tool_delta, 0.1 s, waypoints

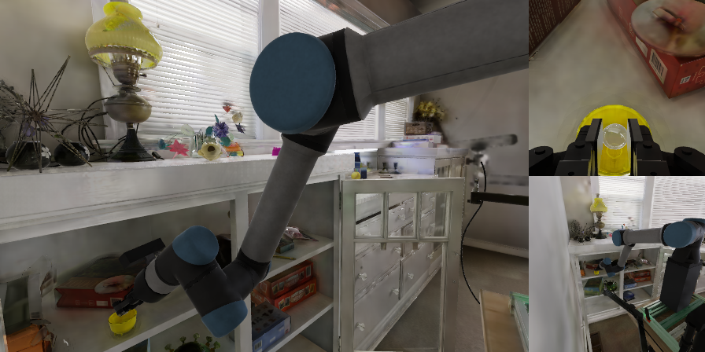R -326 356 557, -70 63 34, 43 -1 90, 17. Camera 421, 0 11 99, 100 2 0

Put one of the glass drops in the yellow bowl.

R500498514500500500483
